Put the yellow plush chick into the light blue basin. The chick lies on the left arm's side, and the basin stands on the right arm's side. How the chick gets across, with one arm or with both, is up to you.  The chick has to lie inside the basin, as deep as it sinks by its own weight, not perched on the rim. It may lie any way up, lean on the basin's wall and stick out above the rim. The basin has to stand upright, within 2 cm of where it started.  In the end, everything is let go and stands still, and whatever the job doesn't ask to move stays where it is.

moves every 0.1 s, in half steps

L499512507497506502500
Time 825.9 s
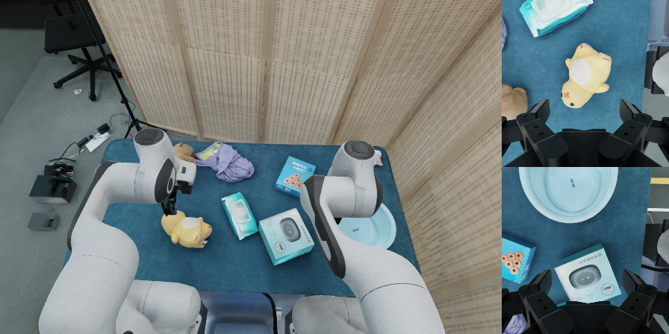C557 R566723355503600500497501400085e558640236 L441726363501600497493497400085e433639247

L498526513492512502500
L493556529482524508500
L491586544472536511500
L485624563463548516500
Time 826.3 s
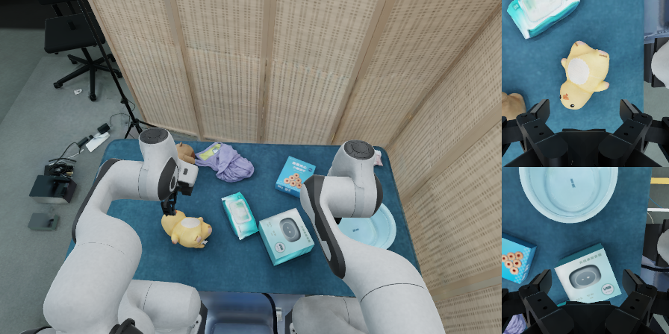C557 R566723355503600500497501400085e558640236 L440731364498600491483491402085e434637254

L482650579456554520500
L478662579452558520500
L477662573450560521500
L477642557455554518500
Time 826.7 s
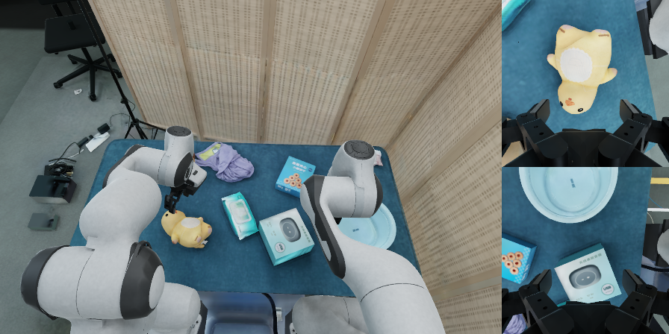C557 R566723355503600500497501400085e558640236 L437752371484595473459469414085e436631283

L478622542461550517500
L482588526472538511500
L485560513482526508500
L487530510491516505500
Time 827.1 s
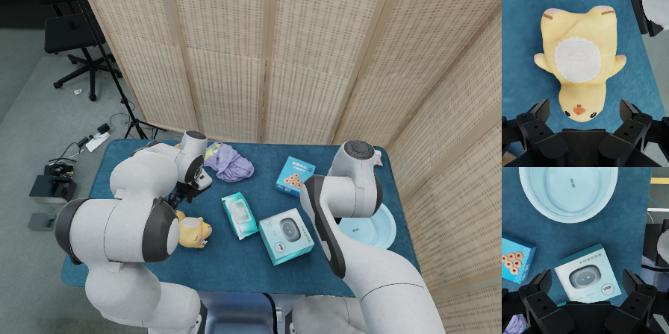C557 R566723355503600500497501400085e558640236 L435766374474589463448454428085e439634304

L489512509497510504500
L492502509499508503500
L493502508501506502500
L493502508501506502500
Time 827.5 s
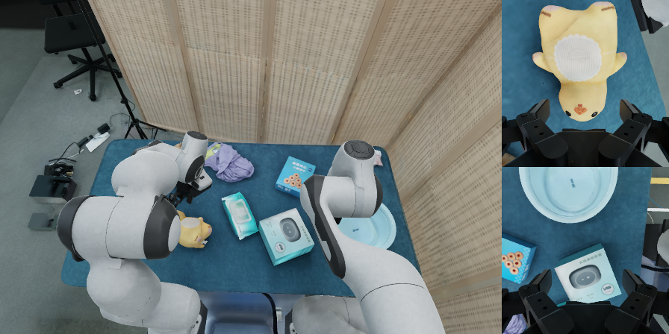C557 R566723355503600500497501400085e558640236 L435766374473589462447454429085e439634305

L494504506499506503500
L496504505
L497504504
L499504503
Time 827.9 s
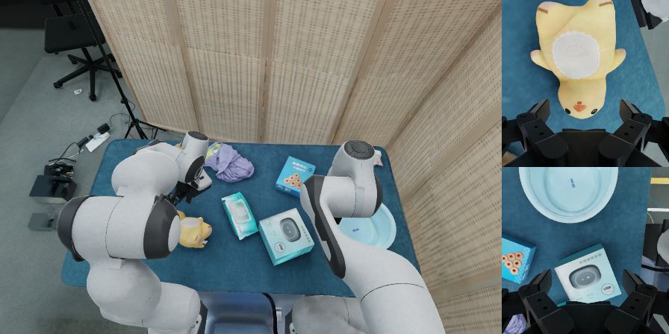C557 R566723355503600500497501400085e558640236 L434766375471588463446453430085e439634306

L501504502
L501504502
L501504502
L501504502
hold
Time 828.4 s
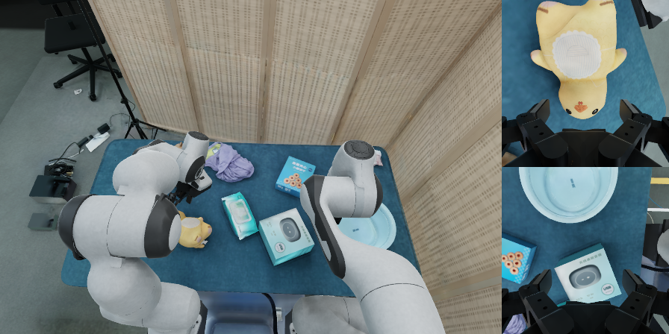C557 R566723355503600500497501400085e558640236 L434767375471588463445453431085e439635306

hold
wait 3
L497508495
L492520491
L486538483
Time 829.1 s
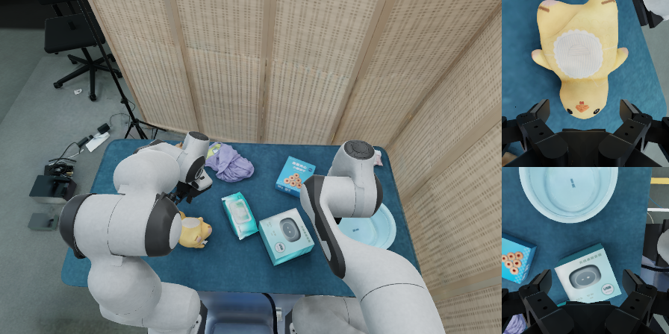C557 R566723355503600500497501400085e558640236 L434768375471588463445453431085e439635307

L480556472
L475568464
L470574459
L469566462
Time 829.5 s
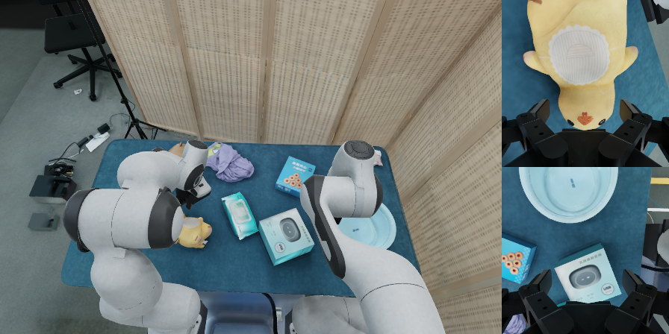C557 R566723355503600500497501400085e558640236 L432777372470588463444453432085e439636311

L471556466502494499500
L477544472503494501500
L479536475503494501500
L481528479503494501500
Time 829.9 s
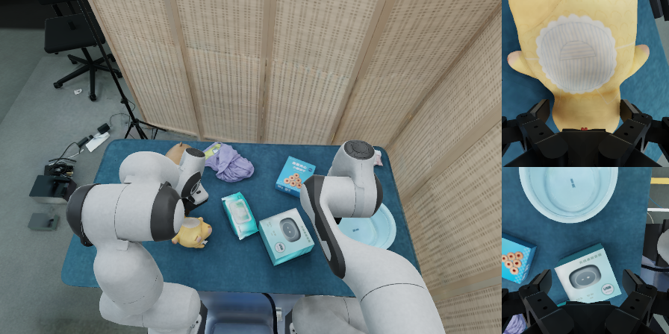C557 R566723355503600500497501400085e558640236 L430783369471588463443453433085e439637314

L484524479503494501500
L483520482504492503500
L485518481504492503500
L486516483504494503500
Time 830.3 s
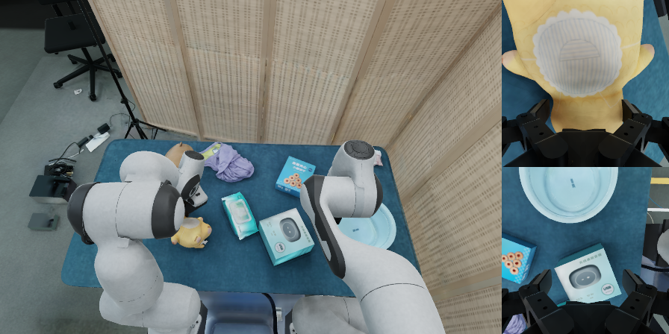C557 R566723355503600500497501400085e558640236 L429786368471588463443453432085e439638316

L487514485503494501500
L488512484503494501500
L489510485503492501500
L489508485503494501500
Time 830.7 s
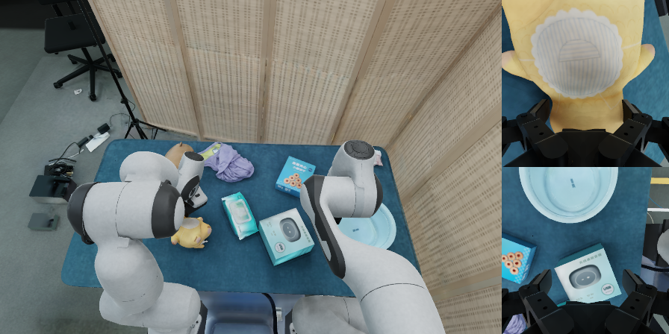C557 R566723355503600500497501400085e558640236 L428786368471588463443453432085e439638316

L490508487503494501500
L491508489
L493504492
L497502495
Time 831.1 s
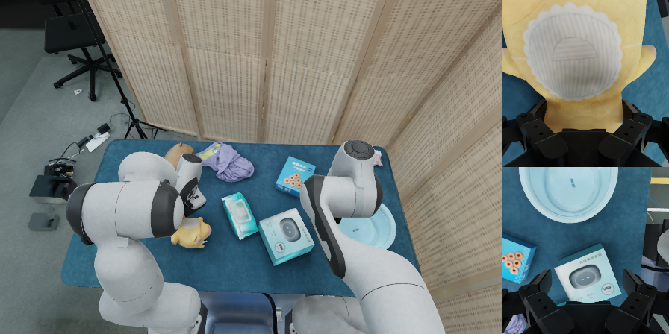C557 R566723355503600500497501400085e558640236 L427788366472589464445454430085e438638316

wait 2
L500496500
L500496500
L500496500
L500496500
L500496500
L500496500
L500496500
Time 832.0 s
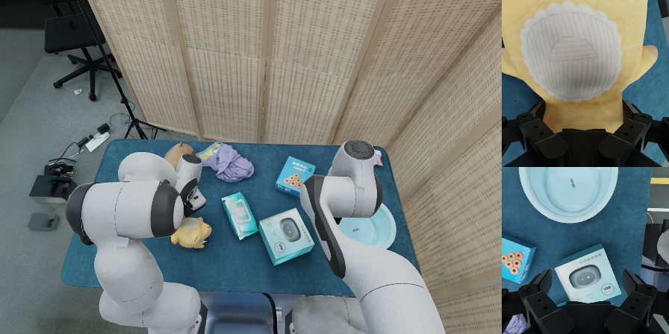C557 R566723355503600500497501400085e558640236 L427788366472589464445454430085e438638316

L500496500498500501460
L500496500498500501460
L500496500498500501460
L500498500498500501460
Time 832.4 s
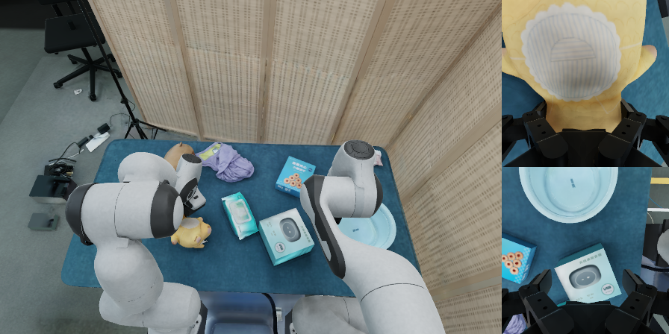C557 R566723355503600500497501400085e558640236 L427787366472589464445454430077e438638316

L500498500498500501460
L500498500498500501460
hold
hold
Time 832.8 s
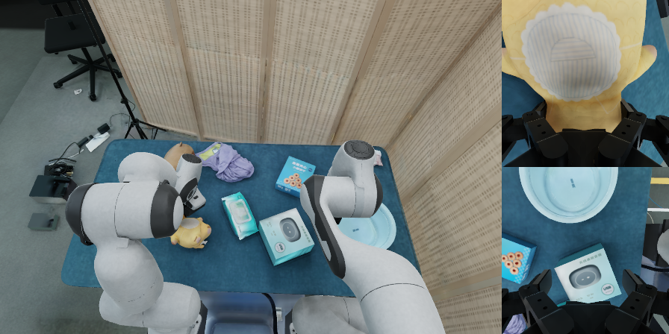C557 R566723355503600500497501400085e558640236 L427787366471589463445454430077e438638316

hold
hold
R504500500 L502484503
R511500499500504500500 L502470503
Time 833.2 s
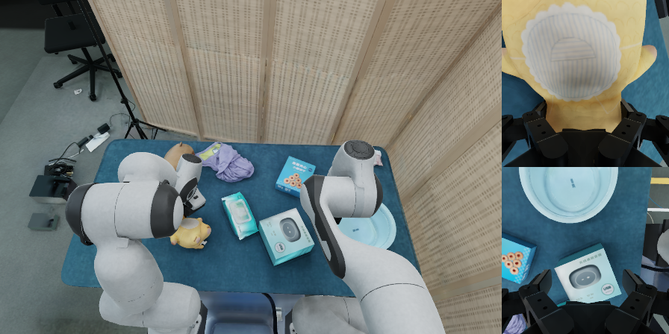C557 R566723355503600500497501400085e558640236 L427787366471588463446453431077e438638315

R526500497500510500500 L502436503
R541500495500514500500 L505404504
R561500493500522500500 L511360503
R575500490499526498500 L520328503504502495490
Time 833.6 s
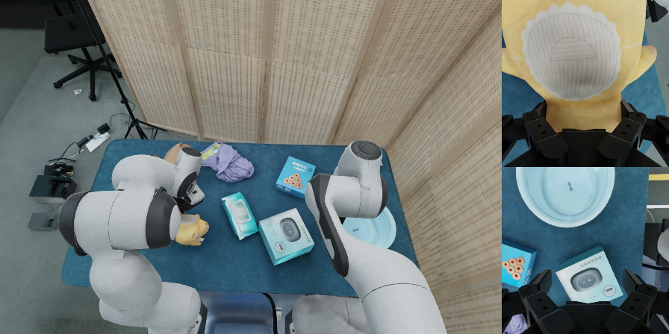C557 R570723354502600500492501400085e557640236 L425775366468586461448450431077e438635307

R590500484499530498500 L560322501506502490490
R598500479500534496500 L600330499508502486490
R606500472500538496500 L652378497509502483490
R609500466498540497500 L684426497511502482490
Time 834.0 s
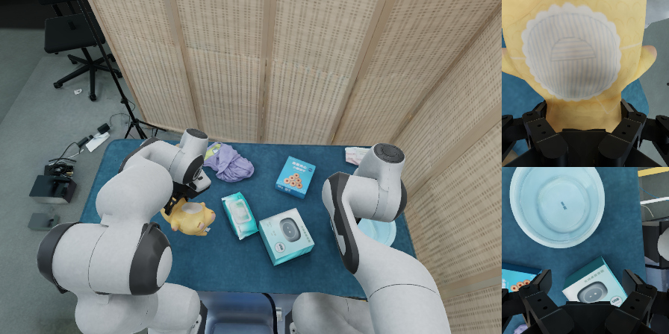C557 R583723352502600500476501403085e555640236 L437752368469589466446454429077e438631290

R613500457498542497500 L703470498511502482490
R615498451498544497500 L708496498509498483490
R614498442498546497500 L707506500511498482490
R612498434498546497500 L706508508512496480490
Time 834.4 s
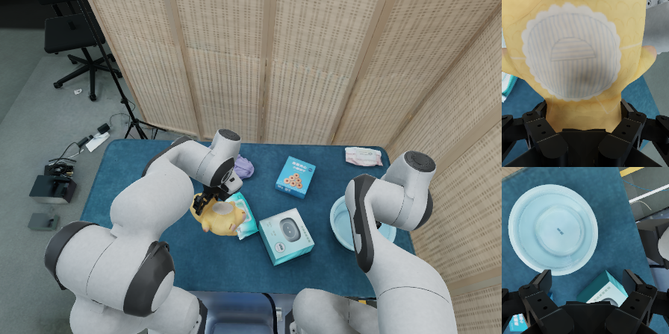C557 R600723346502600500456501410085e552640237 L465748366473592473443462427077e441631287

R607498426498546497500 L709510516513496479490
R603498421498544497500 L711512519514496476490
R593496417498544497500 L713512520514496476490
R587496414498544497500 L714512517514496476490
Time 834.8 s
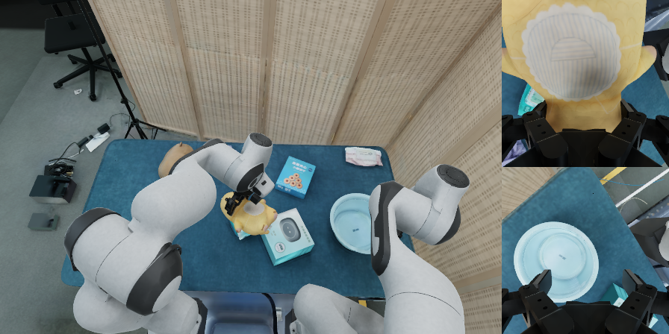C557 R615723336502600500437501422085e548640237 L494748367480596482440473425077e445632291

R576496411496542497500 L714512517512496477490
R567496412496538497500 L716510516512494477490
R559496416497536499500 L717510515511494475490
R550496421499532498500 L718510517511496475490
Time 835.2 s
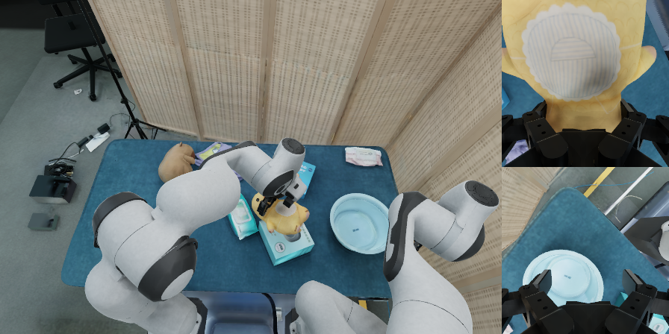C557 R626723325501600499424500435085e545641237 L522748368488599491439485423077e452634299

R540494429498528497500 L718510517511496478490
R533496436496524497500 L715510519511498482490
R520496450496518497500 L715510523510498485490
R514496460496514497500 L718510524510498485490
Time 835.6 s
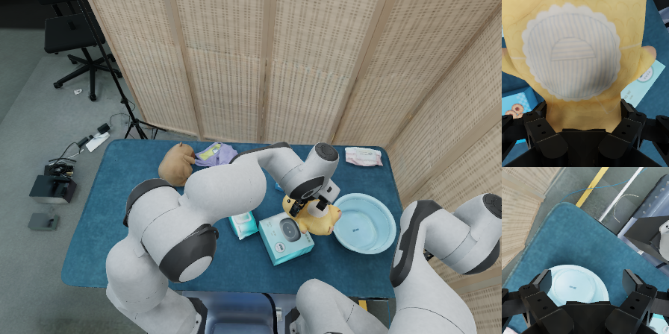C557 R631723317501600499418501443085e542641237 L551748368495600497438494422077e462640308

R508496473496510497500 L719512526507498487490
R504496479496506497500 L719514526505498488490
R501496481496504497500 L711522523502498492490
R500498484 L701528522
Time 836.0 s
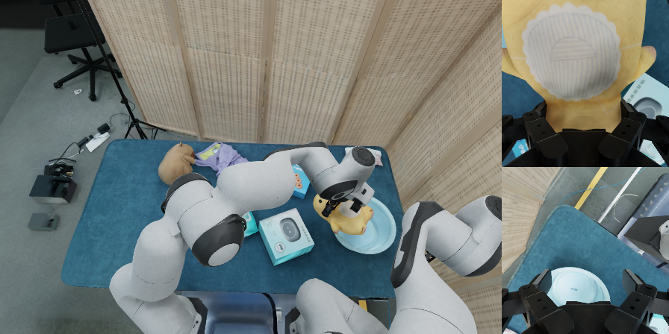C557 R631723316502600499417501445085e542642237 L580749369499600501438500422077e476651318

R500498484 L676536523
R500498484 L653540524
R499498487 L618534523
R499498489 L592526521
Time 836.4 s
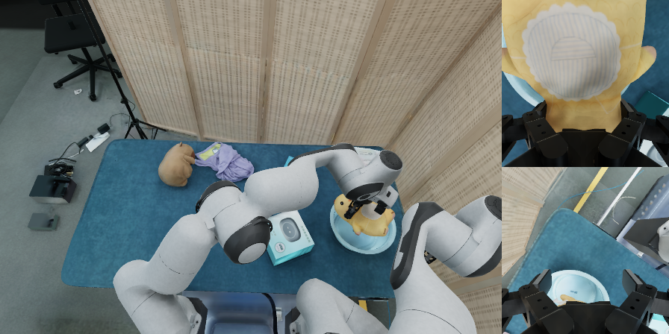C557 R632722315502600497416501446085e542642237 L599755370499600501438500422077e491667323

R499500494 L559512519
L538500518
L523494512
R498504501 L515492510
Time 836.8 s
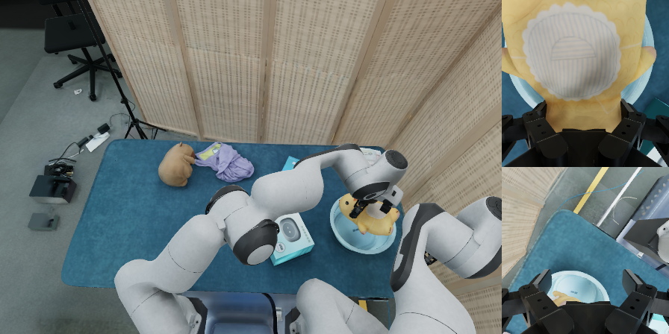C557 R632722314503600498416501446085e541642236 L604756371499600500439499421077e495674324

R498504501 L513492507
R498504501 L514496504
L511498503
L510502501
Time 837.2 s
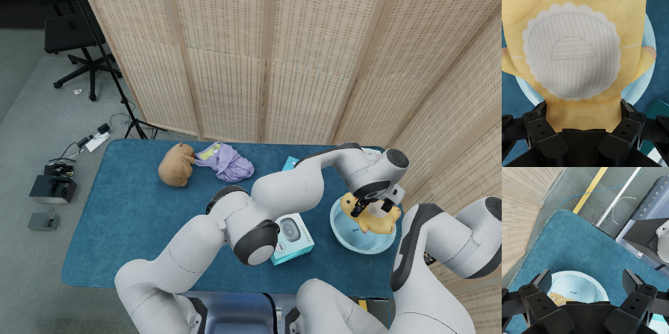C557 R631722314502600497416500446085e541642236 L605755372500600501439501421077e495674324

L505502502
L503502501
hold
hold
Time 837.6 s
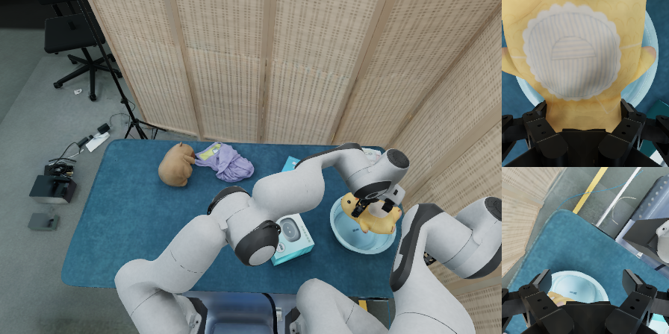C557 R631722314502600497416500446085e541642236 L605756372500600501439501421077e496675324

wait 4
L498512497498502501490
L495526496
L494554494
L494578494
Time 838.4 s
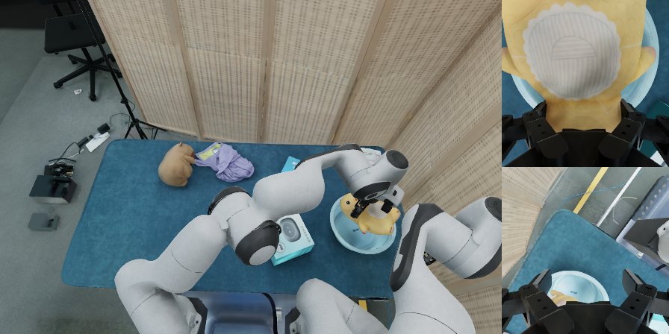C557 R631722314502600498416501446085e541642236 L605759372499600500439499421077e497676324

L497594495
L500600496
L501590497
L502576499
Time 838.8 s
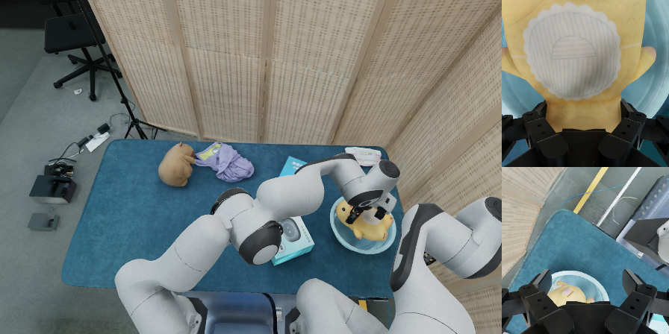C557 R631722314502600498416501446085e541642236 L604772371498600498439498421077e498680325

L502554499
L501538502
L501522502
L501510502
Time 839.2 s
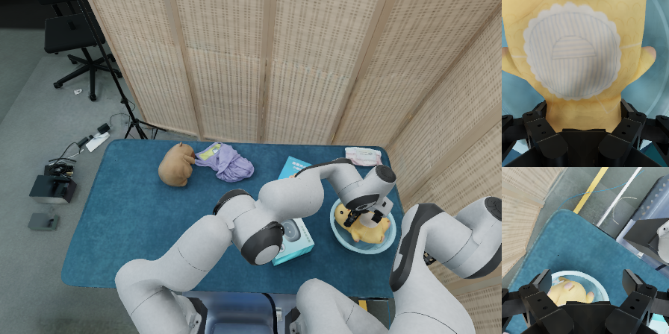C557 R631722314503600498416501446085e541642236 L605778371498600498439498421077e499683326

L501506502
L499504503
L499504503
L499504503
L498504501
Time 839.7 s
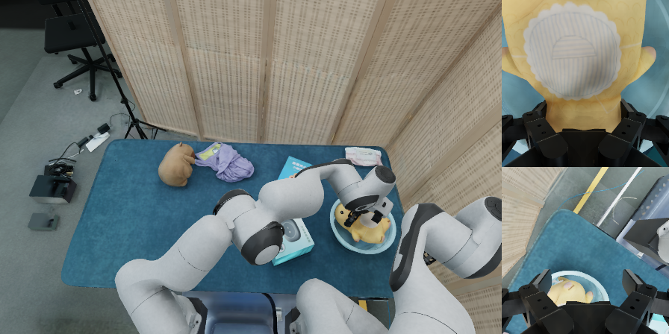C557 R631722314503600498416501446085e541642236 L605779371500600499438499421077e499683326

L495502498
L495498498
L493494499
L494492501
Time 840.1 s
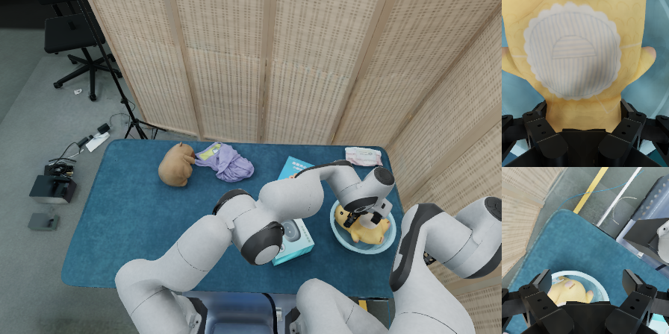C557 R631722314503600498416501446085e541642236 L605779371500600500438500422077e499683326

L496492500
L497494499
hold
hold
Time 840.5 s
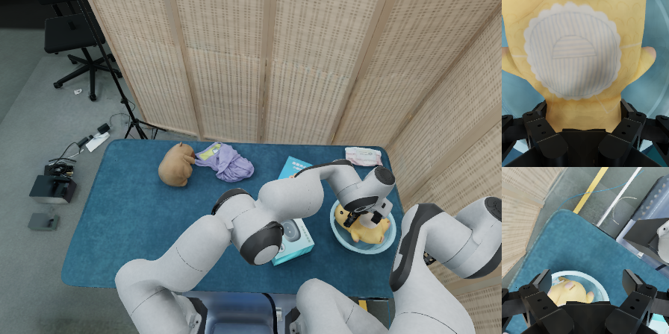C557 R631722314503600498416501446085e541642236 L605778371500600500438500421077e498681325

hold
L500504500497500499514
L501502502497500499509
L503502501497500499509
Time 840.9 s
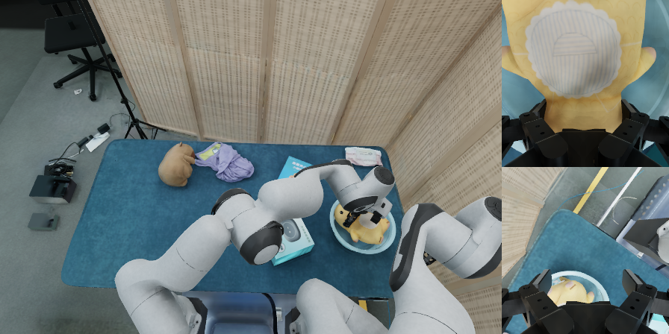C557 R631722314503600498416501446085e541642236 L604778371500600500438500421083e498681326

hold
L503502498
L504502495
L504502495
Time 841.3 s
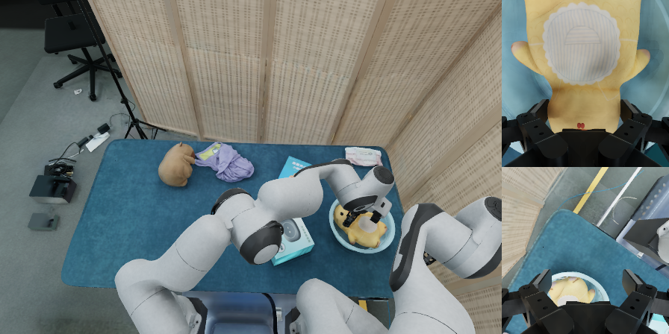C557 R631722314503600498416501446085e541642236 L604778371500600500438500421085e498681326

L504502495
L503502498
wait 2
L502492499
L502480499
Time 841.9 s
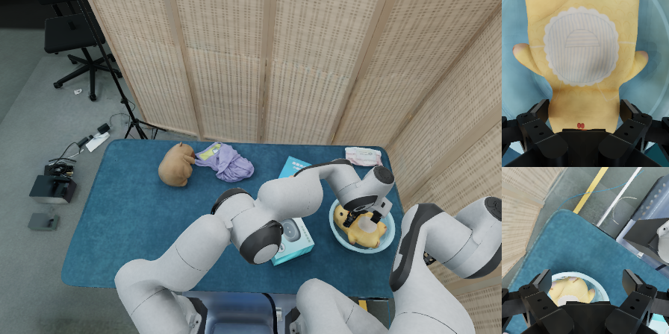C557 R631722314503600498416501446085e541642236 L604778371500600500438500421085e498681326

L502448499
L500418500
L497384499
L495362498
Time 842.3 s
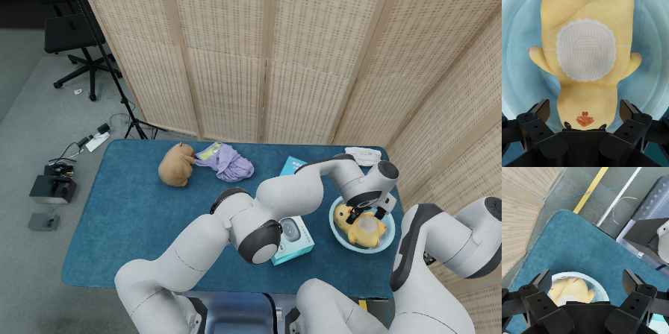C557 R631722314503600498416501446085e541642236 L605769372500600500439500421085e497679325

L494366494
L493380492
L493416492
L495446491
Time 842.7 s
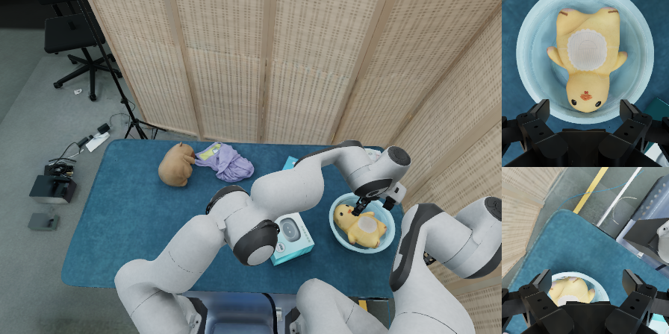C557 R631722314503600498416501446085e541642236 L605751372500600501439501421085e495673323

L497474490
L499490489
L499494489
L499494489
L500494491
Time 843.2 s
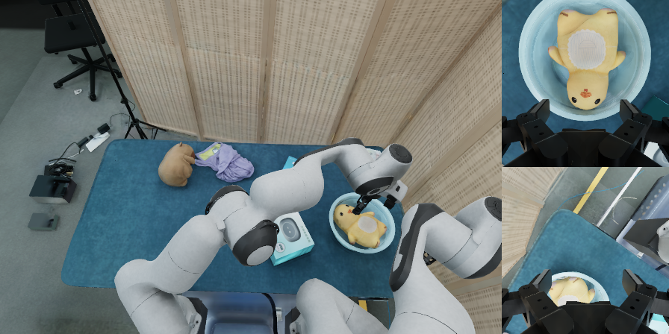C557 R631722314503600498416501446085e541642236 L605750372500600501439501421085e495673323

L500494491
L499494494
L501494497
L500496500
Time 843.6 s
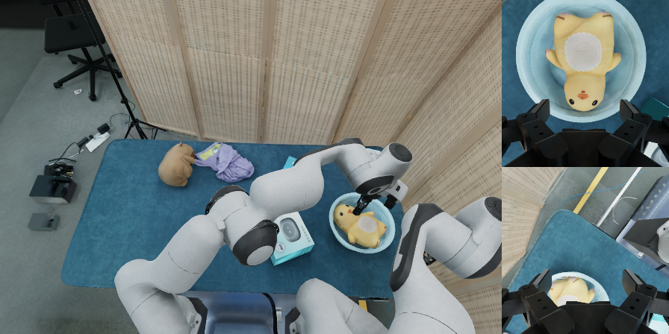C557 R631722314503600498416501446085e541642236 L605749371500600499438499421085e495673323

hold
hold
hold
hold
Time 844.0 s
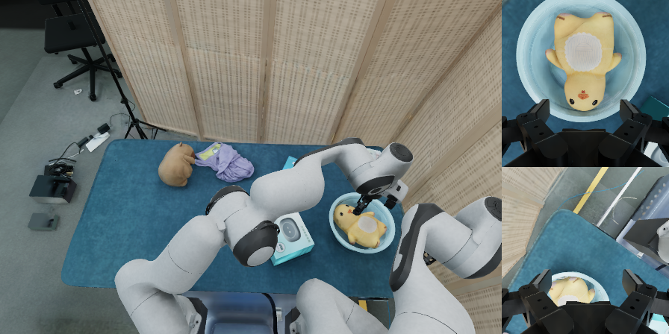C557 R631722314503600498416501446085e541642236 L605749371500600499438499421085e495673323

hold
hold
hold
hold
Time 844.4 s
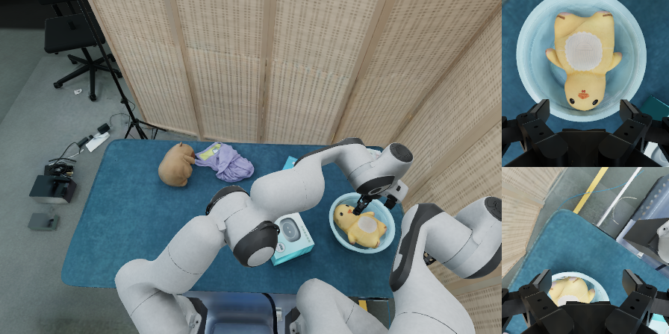C557 R631722314503600498416501446085e541642236 L605749371500600499438499421085e495673323

hold
hold
hold
hold
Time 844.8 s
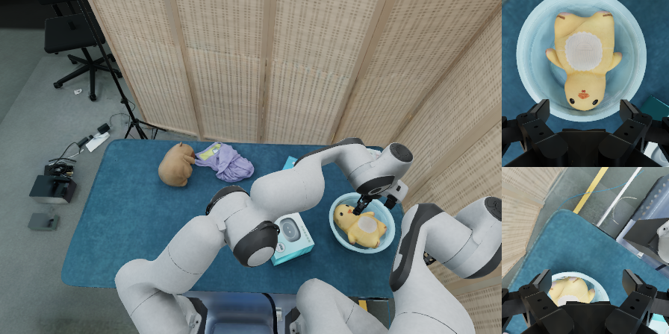C557 R631722314503600498416501446085e541642236 L605749371500600499438499421085e495673323

hold
hold
hold
hold
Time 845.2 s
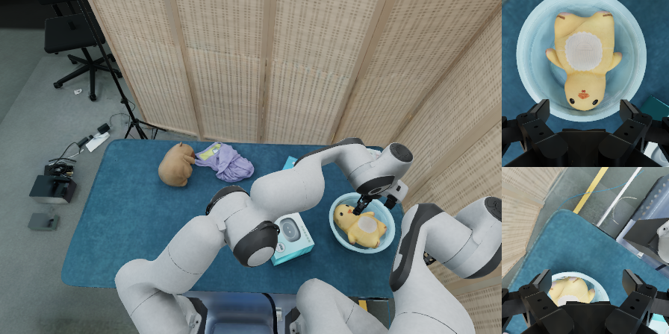C557 R631722314503600498416501446085e541642236 L605749371500600499438499421085e495673323

done
